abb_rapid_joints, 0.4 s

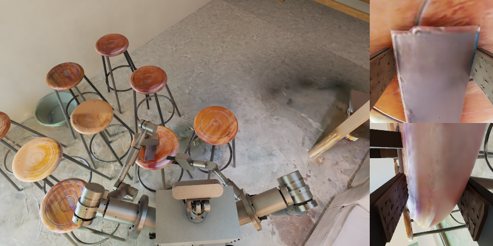R joints 106 -118 -102 -67 68 37 8, 386 116 759, 34 86 -38, -14 -36 -92, 43. L joints 48 115 -89 -77 -6 111 -27, 474 248 775, -4 -2 -100, -6 -100 2, 68. Camera -187 48 2144, 53 -3 -85, -6 -100 0
T_ROB_R: MoveAbsJ [106.0,-118.0,-101.7,-66.8,67.8,37.1,8.4], vmax, fine, tool0;
T_ROB_R: g_MoveTo 42.6;
T_ROB_L: MoveAbsJ [48.3,115.1,-89.4,-76.7,-5.9,111.1,-27.2], vmax, fine, tool0;
T_ROB_L: g_MoveTo 67.6;

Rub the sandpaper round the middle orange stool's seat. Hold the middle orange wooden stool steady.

T_ROB_R: g_MoveTo 33.7;
T_ROB_L: MoveAbsJ [46.2,115.6,-89.6,-75.4,-5.4,109.3,-28.9], vmax, fine, tool0;
T_ROB_L: g_MoveTo 56.4;
